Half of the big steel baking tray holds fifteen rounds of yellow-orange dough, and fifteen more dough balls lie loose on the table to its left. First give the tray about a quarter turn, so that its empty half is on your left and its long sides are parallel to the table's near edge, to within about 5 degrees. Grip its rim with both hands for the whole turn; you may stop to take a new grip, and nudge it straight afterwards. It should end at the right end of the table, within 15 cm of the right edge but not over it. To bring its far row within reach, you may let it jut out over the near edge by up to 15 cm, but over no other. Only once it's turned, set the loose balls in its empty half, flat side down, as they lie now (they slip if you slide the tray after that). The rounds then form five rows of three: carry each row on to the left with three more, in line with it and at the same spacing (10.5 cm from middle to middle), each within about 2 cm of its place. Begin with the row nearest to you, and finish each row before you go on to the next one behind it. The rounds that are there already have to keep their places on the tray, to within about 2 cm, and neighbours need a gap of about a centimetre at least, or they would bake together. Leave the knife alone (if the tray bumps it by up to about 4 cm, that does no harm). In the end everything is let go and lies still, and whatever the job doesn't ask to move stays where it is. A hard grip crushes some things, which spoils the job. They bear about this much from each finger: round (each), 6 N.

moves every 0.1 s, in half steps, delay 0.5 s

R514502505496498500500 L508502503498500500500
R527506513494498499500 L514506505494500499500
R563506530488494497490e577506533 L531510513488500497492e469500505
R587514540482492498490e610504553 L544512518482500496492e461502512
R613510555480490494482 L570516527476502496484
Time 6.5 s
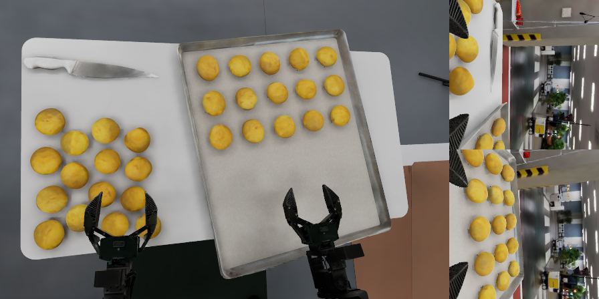C575 R603685258488523597599503512096e620649113 L487684255498515599600496502095e499650108

R617514559476488494487 L583518532472500493488
R631514561476490494483 L589514537472500493482e496522562
R631510563476490496488e593478599 L589514539472500493487e491524577
R629516560474490496483e589466605 L589516540470504495481
R631514563474490494488 L591518541471502493486
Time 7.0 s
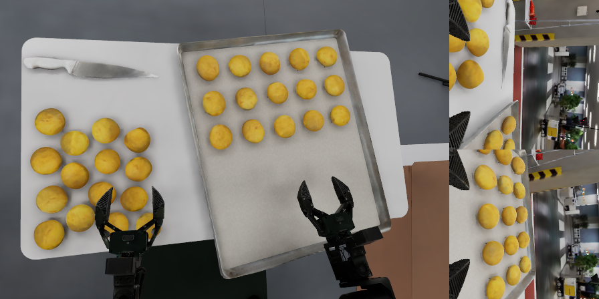C575 R616690264483535592598506516088e633649120 L493688257498527596600494504089e496651111

R629516562476490496483 L586514542473500491482
R625516562476490496488 L585518538471500491487e516506610
R615518555476492496485 L567514534476500496486
R606514552478492496490 L551510531482502498491
R575508539484496497491 L538510520486500499493
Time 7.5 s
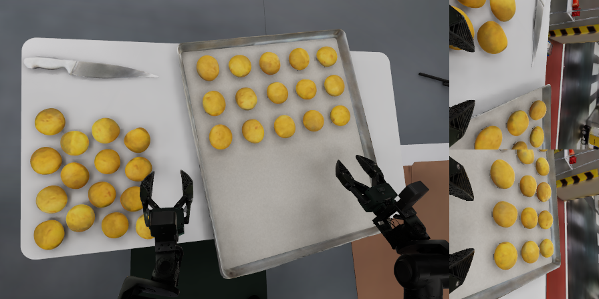C575 R645696277474556579596508526065e654644144 L514696264499554584599491507064e499655127

R552502527490498497495 L523504514492500499500
R521500514 L511502507e490496519
R510500505 Le489498509
hold
hold
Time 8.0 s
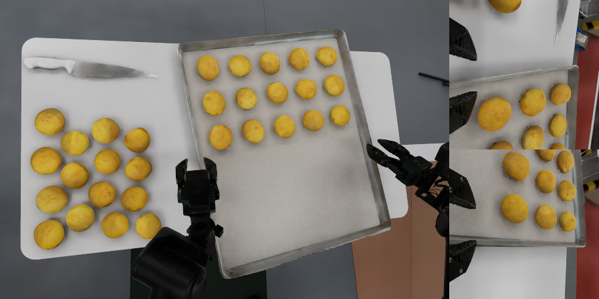C575 R672701289469571563594512533045e664630172 L531701271502571570599487511044e504656149

hold
R500512500 L500512500
R500524500 L500526500
R492546497498500502490 L504546498498500502490
R488560497498502502490 L508562497498500502490e465498507
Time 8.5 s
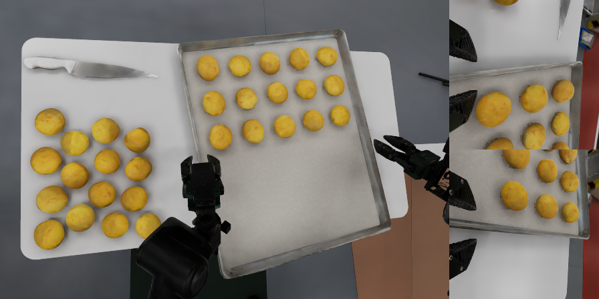C575 R677701292469573560593512534041e663625181 L533701272503573568599487511042e503656153

R488552495498502502489 L510552497498502500490e459496510
R490538497500500502494 L502540498498502502494
R496518500500500500490 L506518501500500500490
R496508500498500500492 L504508498500500500492
R498500502500500500473 L504502498500502500473e475496510
R498500502502500500476 L504502498500502500476e475496510
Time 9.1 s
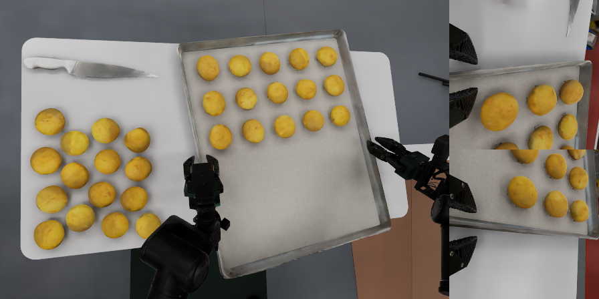C575 R676710292469574560593512534033e660626184 L534710273502573568598486511033e500656153

R498500500500500500485 L498500502502500502486
R500502500500500500493 L498500502500500502493
R500502500500500500493 L498500500500500500493
R500502500500500500493 L498500500500500500493
R500498500 L498496500
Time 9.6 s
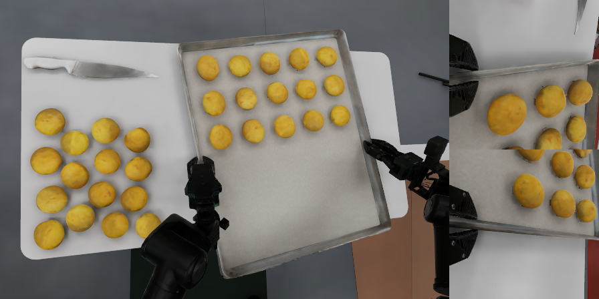C575 R675714291468574560593513534012e658626187 L535714272503574568598486511012e496655155

R500494500 L498492500
R500488500 L498486502
R502482500 L500482504e468492515
R504476496 L502476504e462490519
R506472497504502500493 L503470508
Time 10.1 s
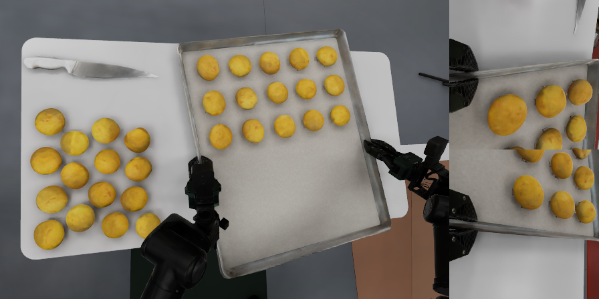C575 R675714291468574560593513534008e658626187 L535714272503573568599487510008e494655155

R509468489504504500493 L505466509504504498493
R512462481506506501493 L507462511506506499493
R513464471506506499493 L507464511506508499493e469490513
R514468463506506499493 L509466511506508499493e464488515
R514472459506508501493 L509470513506510499493
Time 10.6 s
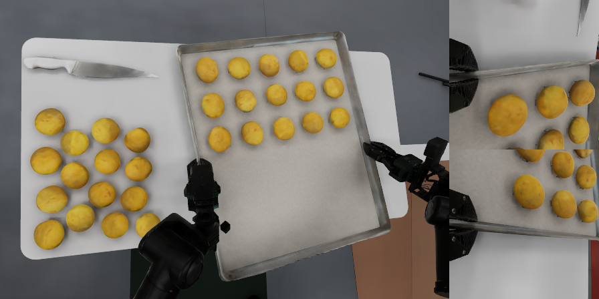C575 R675713289468575558593514533008e660628182 L535714270502575566599488511009e490654157

R514476457506508501493 L511472513506510497493
R514476457506510499493 L513474515506510497493
R516478459506510499493 L515476515506510499493
R516478459506510499493 L516474520506510499493
R514478459506510501493 L514476521506510499493
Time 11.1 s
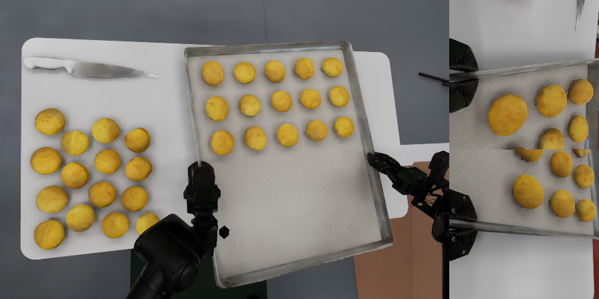C575 R676711279473575560595514527008e665631167 L535712268506576565599488504009e485653158

R512478459506510501493 L516476524506512497493e481486526
R512480459506512501493 L516478526504512496493e483486529
R510480461506512501493 L517478530504512498493
R510478459506512501493 L521476532504512498493
R510478459506514501493 L523476534506514499493
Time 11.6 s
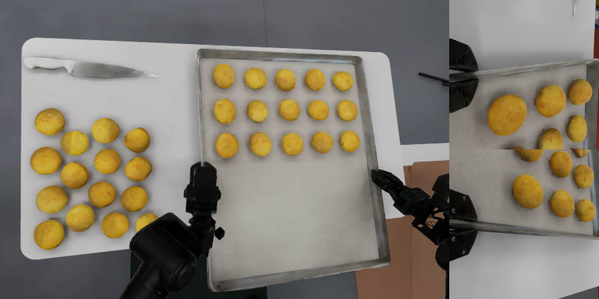C575 R679711265479575562598513517008e667634150 L538711268512575565599488495008e481651160

R510478461506514499493 L523478536506514497493
R508478461506514499493 L526478541504516496493
R508478461506516501493 L528478543504516498493
R506476462506516501493 L530478545504516498493
R506476462506516499493 L534476547504518496493
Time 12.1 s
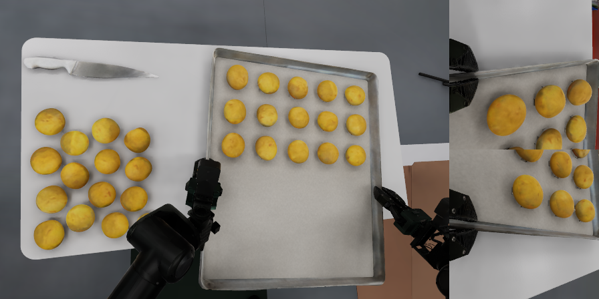C575 R682711250487575564599513504008e664636134 L542711272521575562598488482008e479648167

R504476462506518499493 L537476552504518496493
R502476462506518499493 L539478554506518499493
R499476464508518499493 L543476556506520499494
R497476466508520499493 L543476558504520496494
R493474469508520499493 L543476560504520496494
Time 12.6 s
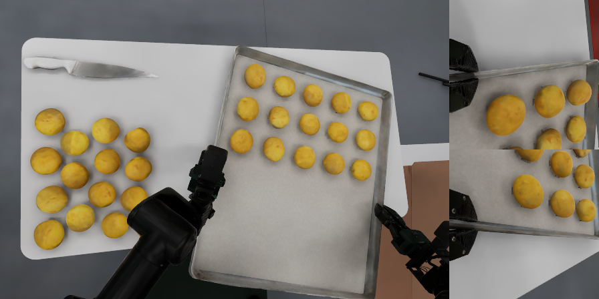C575 R682711237496576565599513491008e657638121 L546711278529575559594487469008e480645175

R489474471506518499493 L543476560504520498494
R488474477506516499493 L541476556504518498494
R490476483508516497493e477484464 L537478550504516496494
R491480491508512497493e495478467 L530482541506512497494
R490486495506506499493 L525484534506508499494
